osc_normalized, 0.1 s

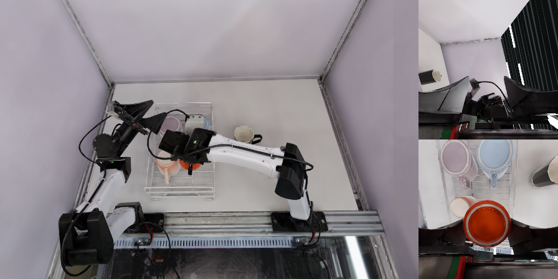R 212 91 194, 62 11 -77, 1 -99 -13, 86. L 285 190 364, 74 -60 32, -22 24 95, 87. Camera -180 -4 953, 51 3 -86, 0 -100 -4

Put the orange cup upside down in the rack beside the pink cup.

[-0.013, 0.008, -0.031, -0.020, -0.009, 0.008, -0.03, -0.001, 0.003, -0.002, 0.000, 0.000, 0.000, -1.00]
